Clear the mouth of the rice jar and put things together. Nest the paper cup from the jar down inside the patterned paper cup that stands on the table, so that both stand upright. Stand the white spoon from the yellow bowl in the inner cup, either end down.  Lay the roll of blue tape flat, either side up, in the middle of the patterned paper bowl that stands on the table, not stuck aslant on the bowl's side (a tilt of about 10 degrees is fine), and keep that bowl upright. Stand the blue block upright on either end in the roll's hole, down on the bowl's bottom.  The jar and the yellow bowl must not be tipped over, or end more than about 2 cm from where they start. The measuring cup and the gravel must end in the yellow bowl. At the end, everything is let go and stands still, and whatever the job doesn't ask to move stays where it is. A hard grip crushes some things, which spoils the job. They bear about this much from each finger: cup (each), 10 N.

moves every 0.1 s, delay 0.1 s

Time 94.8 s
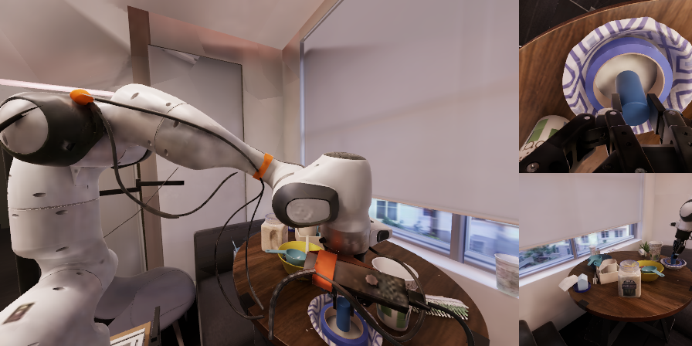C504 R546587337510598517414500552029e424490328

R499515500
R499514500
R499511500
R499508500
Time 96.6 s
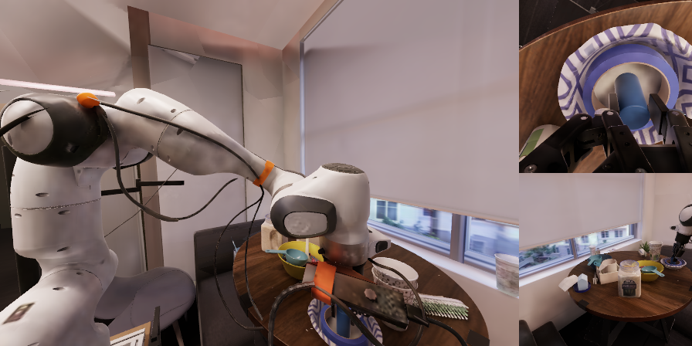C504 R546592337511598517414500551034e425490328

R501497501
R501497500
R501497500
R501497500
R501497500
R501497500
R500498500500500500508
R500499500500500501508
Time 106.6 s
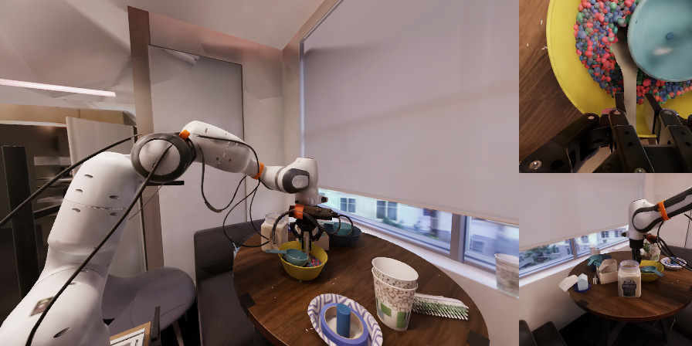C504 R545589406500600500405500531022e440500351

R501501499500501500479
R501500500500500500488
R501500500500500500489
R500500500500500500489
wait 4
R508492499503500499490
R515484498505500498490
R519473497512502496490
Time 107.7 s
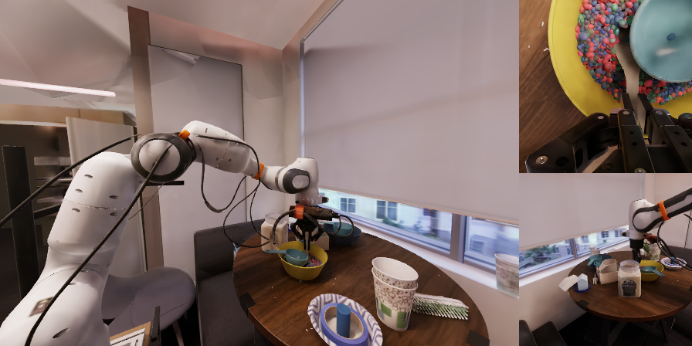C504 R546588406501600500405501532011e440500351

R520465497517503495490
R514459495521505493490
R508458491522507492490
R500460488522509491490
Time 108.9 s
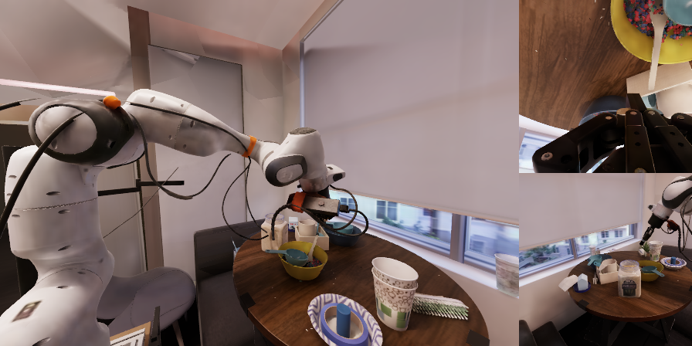C504 R556558391532587538421502561000e422490334

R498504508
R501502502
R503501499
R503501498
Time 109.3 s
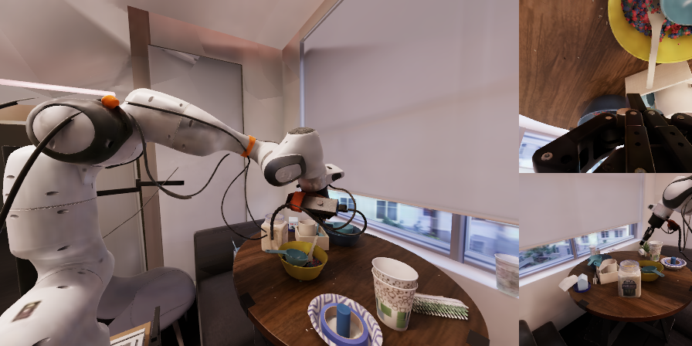C504 R555559392532587539420502560000e421489334

R503501498
R503501498
R503501499
R502501499
R502501501
R501501502
R501501502
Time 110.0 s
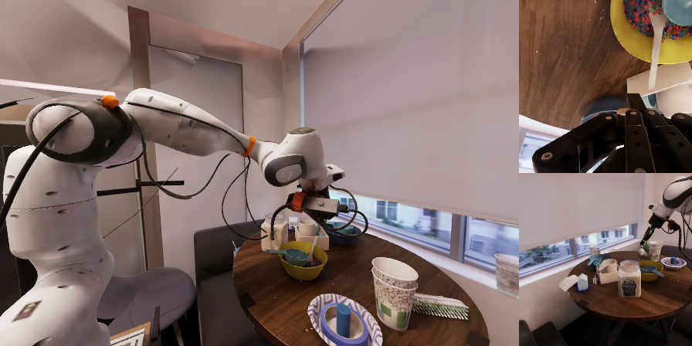C504 R556559392532587538421502561000e421489334

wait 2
R502499500
R502499500
R502499500
hold
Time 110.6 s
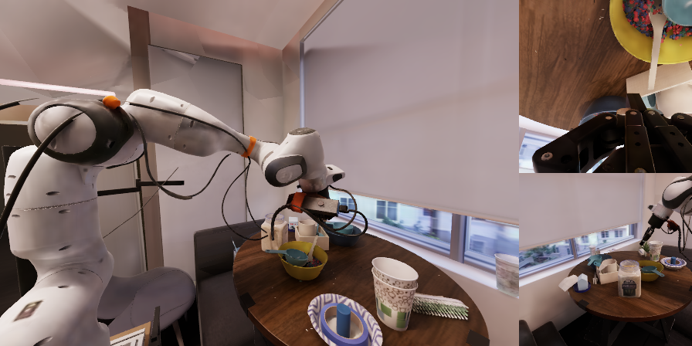C504 R556559392531587538420502561000e421489334

hold
hold
hold
hold
R499499505496500503524
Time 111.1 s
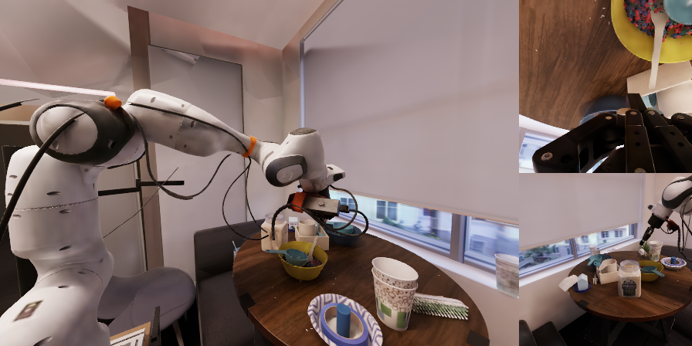C504 R556559392532587538420502561000e422490334

R498498510493500506524
R498501519488500510521
R500503528485501513512
R502510532483502515500
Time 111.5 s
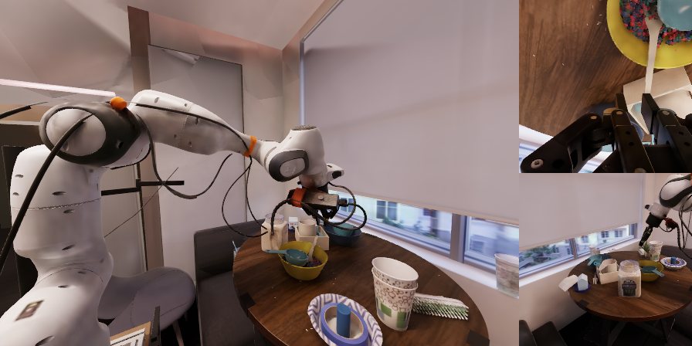C504 R555559394526591532419503559022e425491336

R505516534482502515500
R507524532483502515500
R508529529483503514500
R509534527485503513500
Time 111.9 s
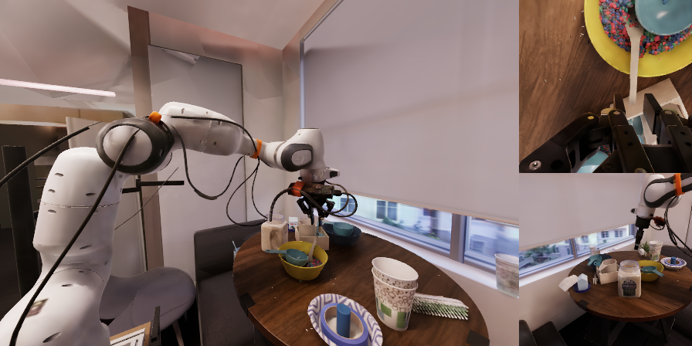C504 R553564403512598514419501558024e435496345

R509535524486503511500
R508526519491502507500
R508523514494502504500
R506518509497502502500
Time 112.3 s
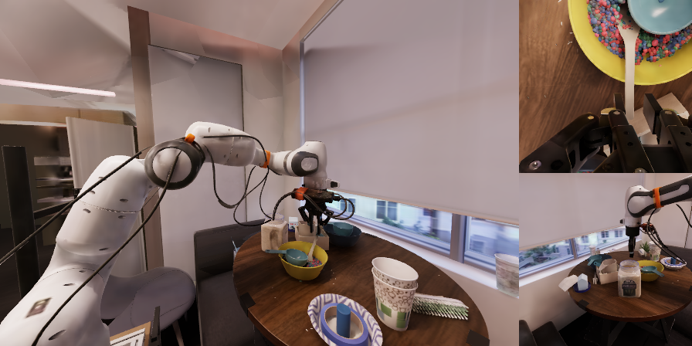C504 R555575409501600501419500559024e446505354

R504515506
R501511505
R501509505
R501508506
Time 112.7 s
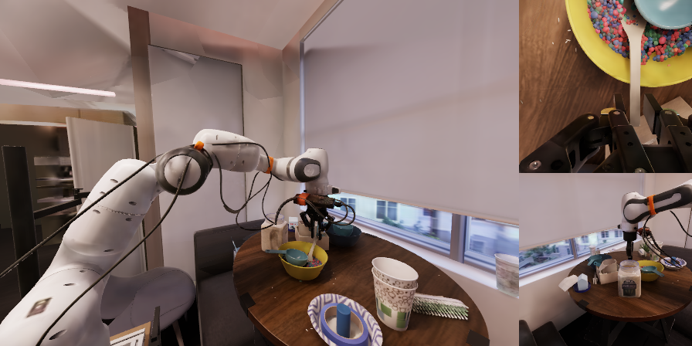C504 R556580410500600499419500559024e449508356

R501508506
R502508507
R502509507
R501509507
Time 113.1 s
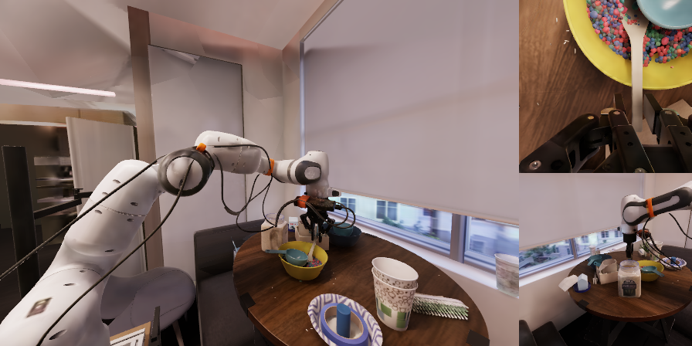C504 R556583410499600498419500559024e450509357

R501508506
R500505506
R499503505
R499501505
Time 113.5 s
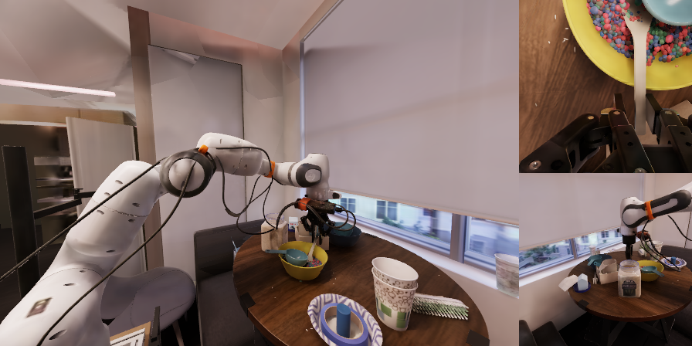C504 R557585410499600498419500559024e450510357

R499500505
R498500505
R498500505
R498500503
R498500501
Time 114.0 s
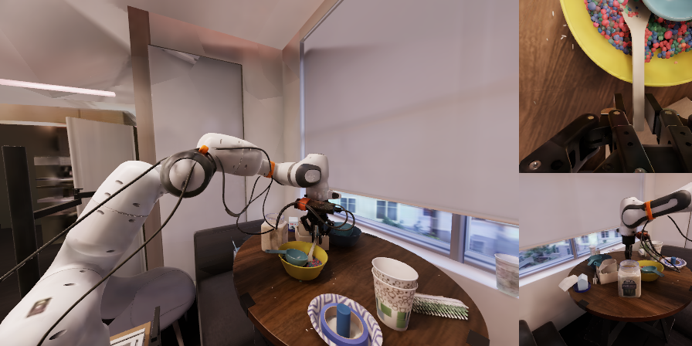C504 R557585412500600499420501560024e450510357

R498500499
R498499497
R498499497
R498498498
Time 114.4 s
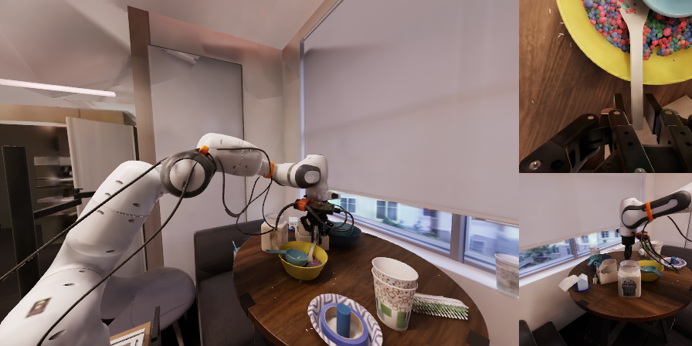C504 R557586412500600499420501560024e450510357

R498498499
R498498500
hold
hold
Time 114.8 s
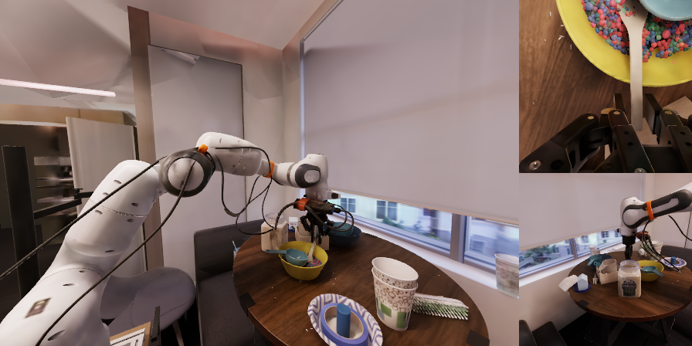C504 R557585412500600499420500560024e450509357

hold
hold
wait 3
R501500500500500500476
R501500500500500500476
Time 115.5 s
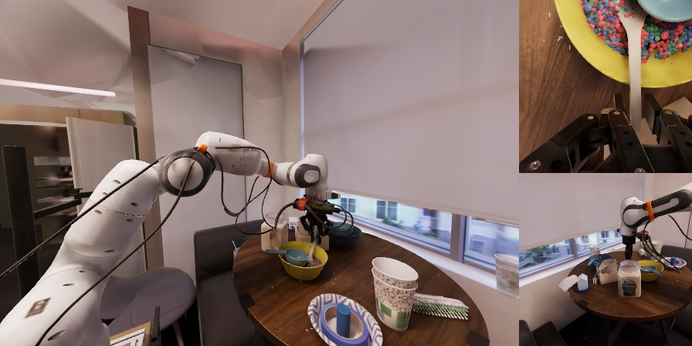C504 R556585412500600499420500560023e450509356

R501500500500500500479
R501500500500500500488
R501500500500500500490
R501500500500500500490
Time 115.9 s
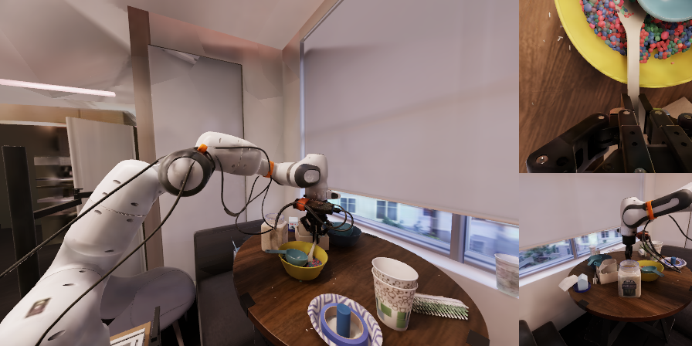C504 R556585412500600499420500560010e450509356

R501500500500500500490
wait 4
R507492496502500499490
R513484493504500497490
R516471489509501494490
R516462488514501490490
R508455486517503488490
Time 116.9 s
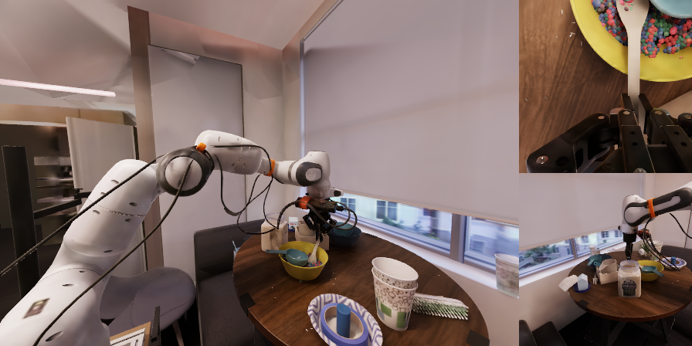C504 R560581410504600503421502562010e449508355

R498454483519505487490
R487454479519507486490
R478456479520508486490
R475457475519509486490
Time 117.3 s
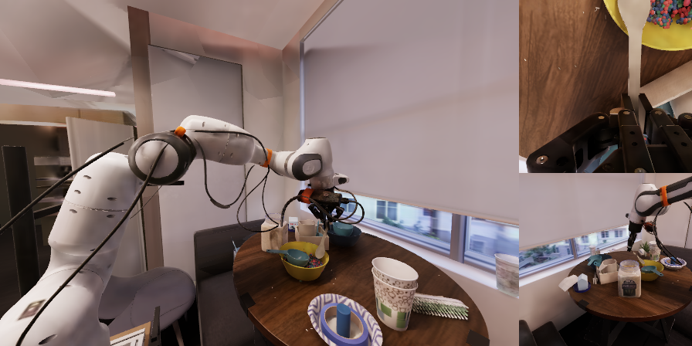C504 R566567406521596518426503567010e441500347

R475458471518510487490
R484466464514511490490
R493473460510511493490
R502479459508511495490
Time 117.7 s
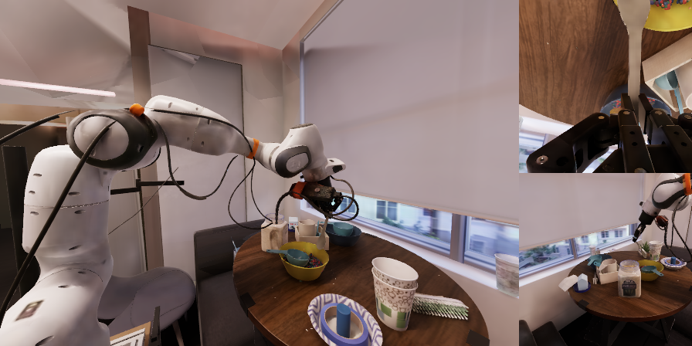C504 R564553397537588529433503574010e427492338

R509482460507511496490
R513484462506511497490
R515484463505510497490
R516483463505510497490
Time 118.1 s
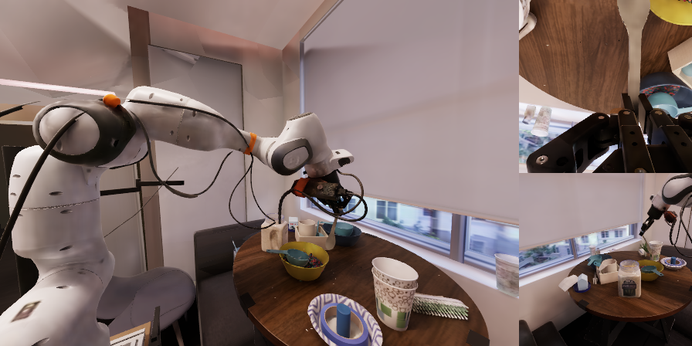C504 R567547384545585528442504581010e423490334

R517481463505510497490
R518479463505511497490
R519478463505511496490
R521478463505511496490
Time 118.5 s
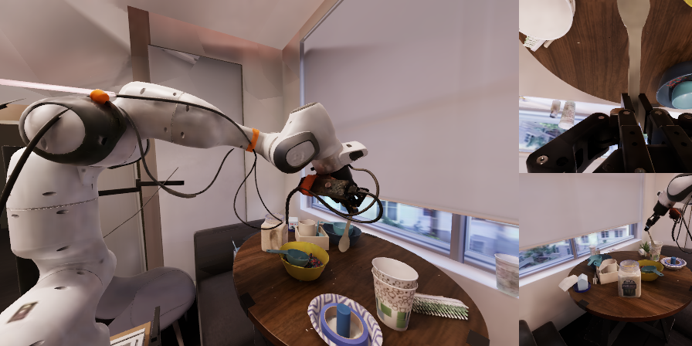C504 R573541372551582526450504586010e422490332

R522479462505510496490
R522482463505510496490
R521486466505510496490
R520490472505509497490
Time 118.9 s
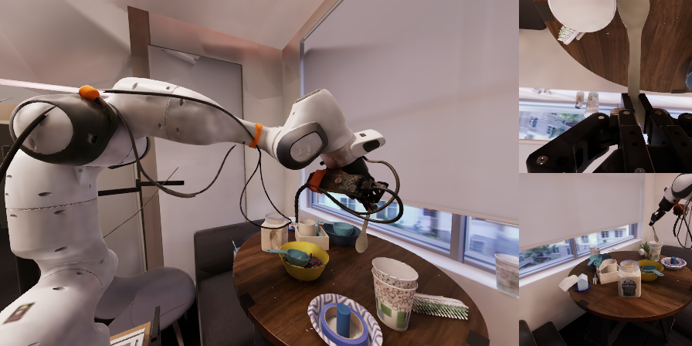C504 R578536360558578522459504591010e423490331

R518493478505507497490
R516495484505505498490
R515500488504504498490
R514503491504504498490
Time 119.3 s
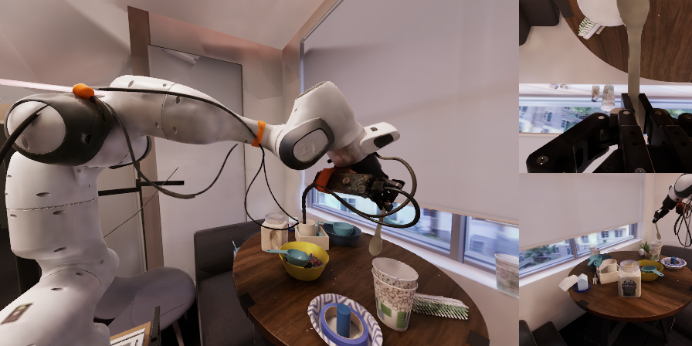C504 R581533352562576520465503594010e423490330

R513506493504503498490
R512507494504503498490
R510508493504502499490
R508508493503502499490
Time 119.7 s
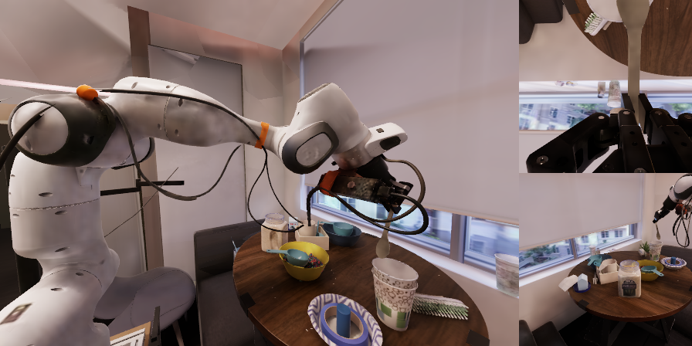C504 R584534350564574520468502595010e424490330

R507508492503502498490
R505506495
R503506497
R502505499
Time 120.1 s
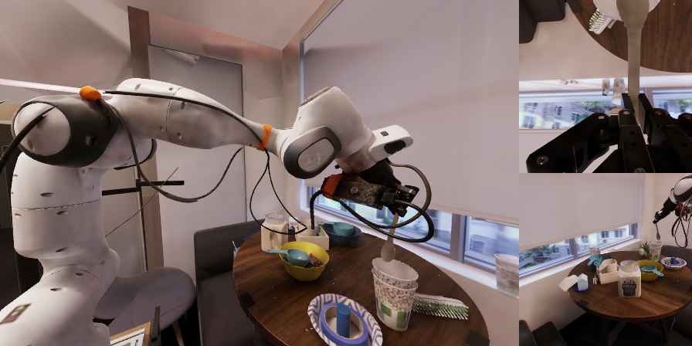C504 R585535348566573519471501596010e425490330

R502504499
R502503500
R502503500
R502503499
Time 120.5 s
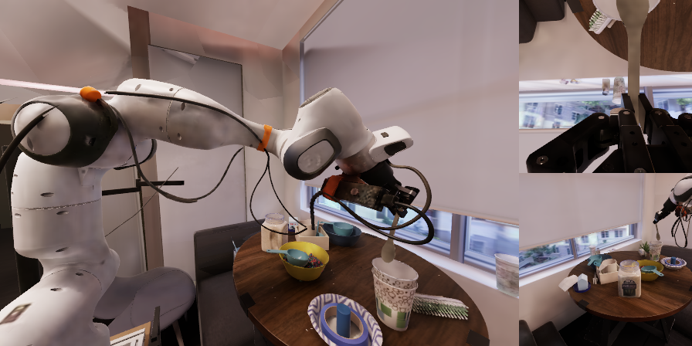C504 R586535348566572520471500596010e425490330

R501503499
R501502499
hold
hold
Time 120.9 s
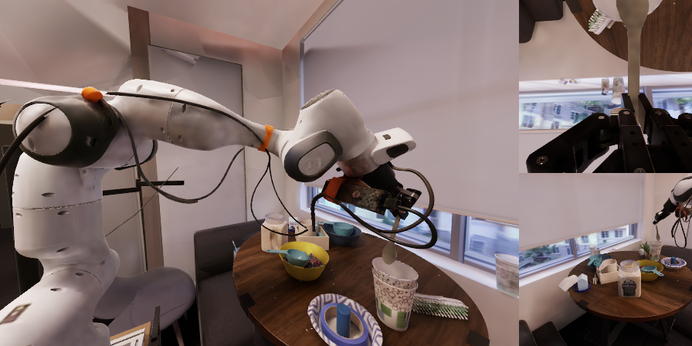C504 R586536347566572520471500596010e426491330

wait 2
R503510501
R506520502
R508533502
R509541502
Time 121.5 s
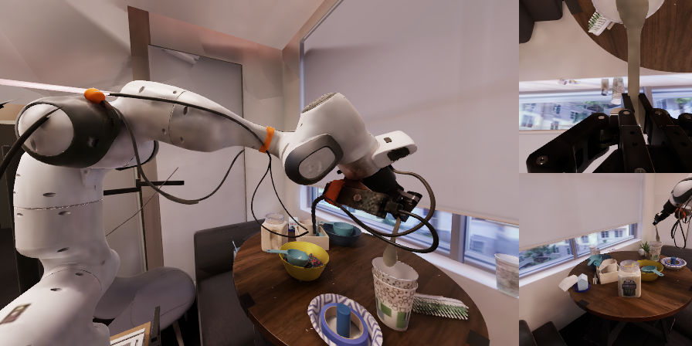C504 R587539347566572521470500596010e427491330

R508545503
R506543504
R504530504
R502525504
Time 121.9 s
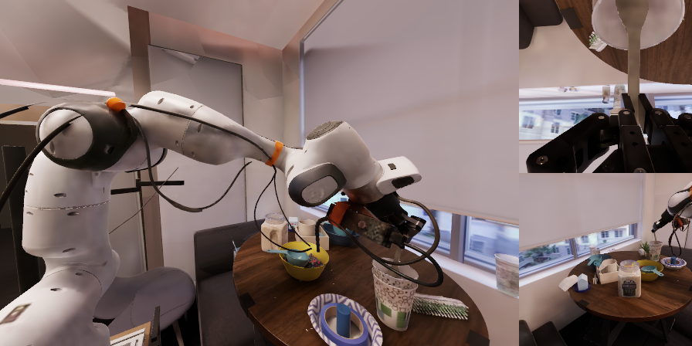C504 R589552347566572520471500596010e431492332

R501521503
R500519503
R499518502
R499515503
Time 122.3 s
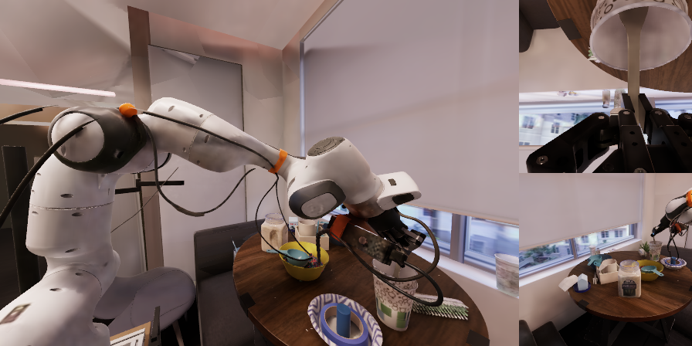C504 R590559348566572520471500596010e433494333

R500513503
R500510503
R500510503
R500509503
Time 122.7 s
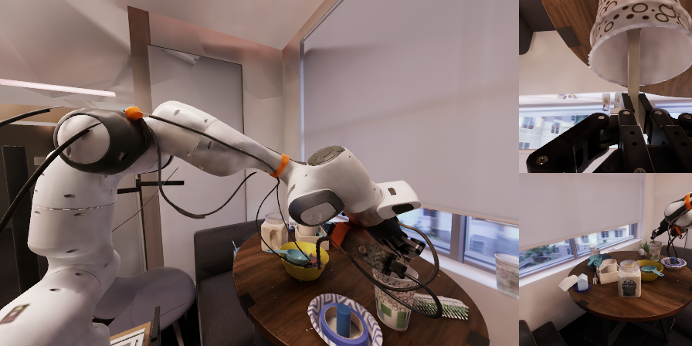C504 R590563348566572520471500596010e435494333

R500509503
R500507503
R499504503
R499501503
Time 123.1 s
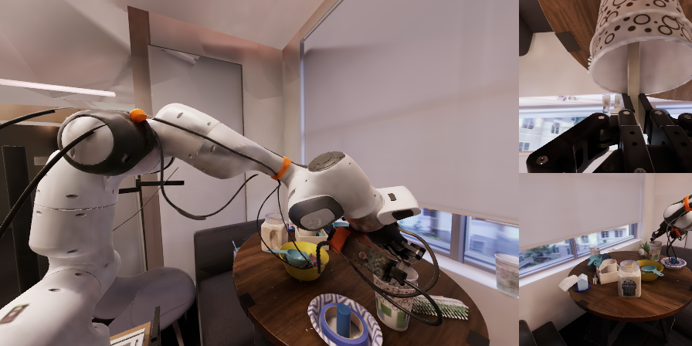C504 R590566347566572520471500596010e436495334

R499500503
R499499503
R499499504
R499499503
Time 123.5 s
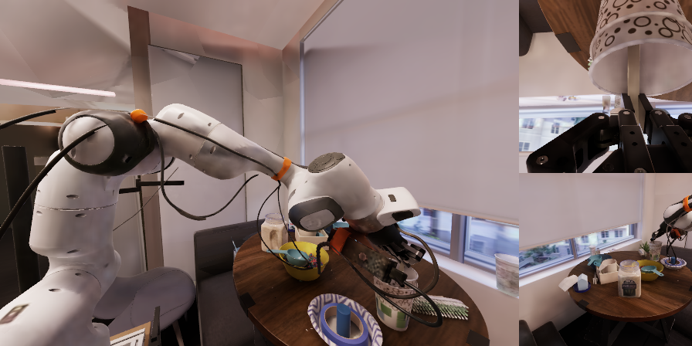C504 R590566348566572520471500596010e436495334

R499499502
hold
hold
R499500500500500500514
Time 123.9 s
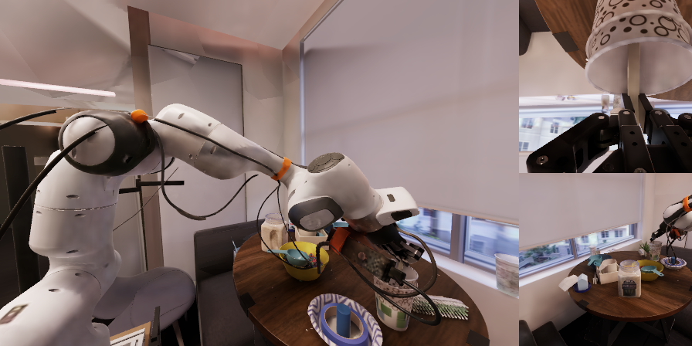C504 R590566348566572520470500596010e436495334

R499500500500500501508
R499500500500499500508
hold
hold
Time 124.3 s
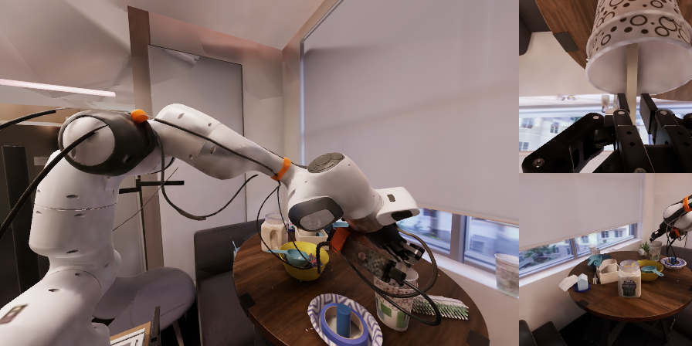C504 R590566348566572521470500595018e436495334

hold
hold
hold
hold
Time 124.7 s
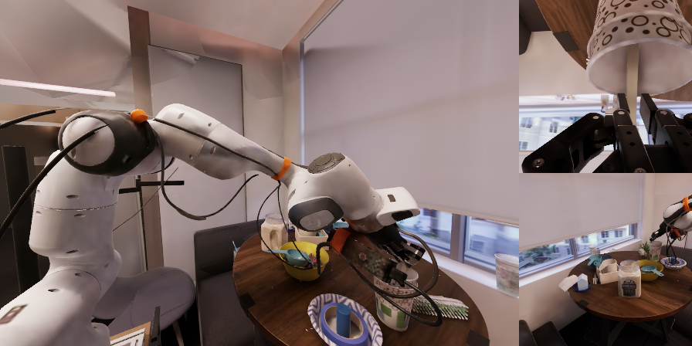C504 R590566348566572521470500595018e436495334

hold
R495489499
R491479498
R485468496
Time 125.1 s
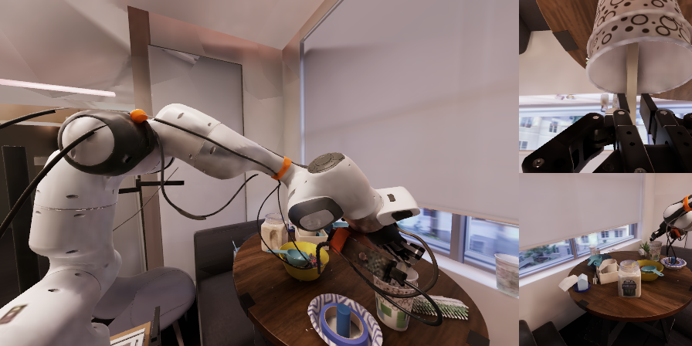C504 R590565348567572521470500595018e435494333

R479461494
R469458489499501502527
R462458486500502503527
R461465487500502503539
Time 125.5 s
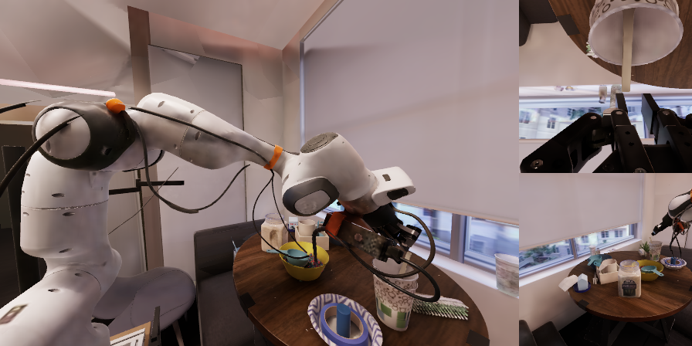C504 R586553347567571522469501595025e428492331

R463472488500502503530
R473486492500502503522
R484496494499502503513
R492504496499502503500
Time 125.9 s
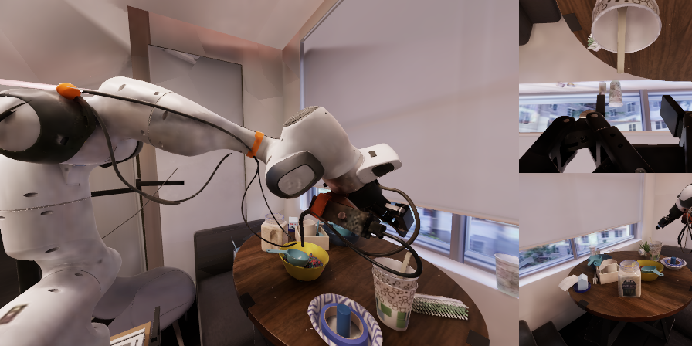C504 R577543345567571522469500595058e418488328

R497506496499502502500
R499506497499502502500
R500504497
R501502497
